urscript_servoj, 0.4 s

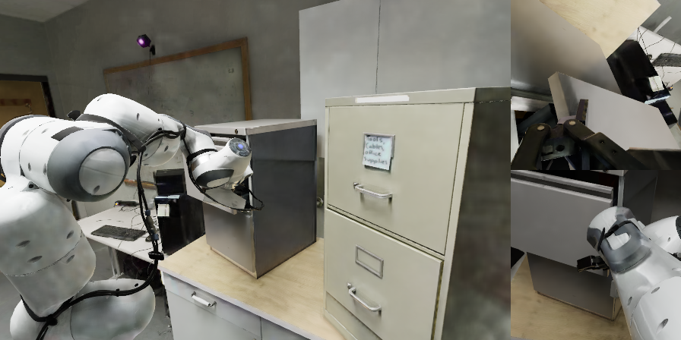R joints 37 -20 -34 -135 42 138 -55, 543 118 409, 36 62 -69, -58 73 36, 83. Camera -184 -539 760, 81 53 -24, 54 -84 -5
servoj([0.6536, -0.3432, -0.5970, -2.3579, 0.7289, 2.4088, -0.9552])
rq_move(1)

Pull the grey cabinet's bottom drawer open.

servoj([0.6800, -0.2193, -0.6810, -2.2114, 0.7575, 2.2603, -1.0620])
rq_move(0)
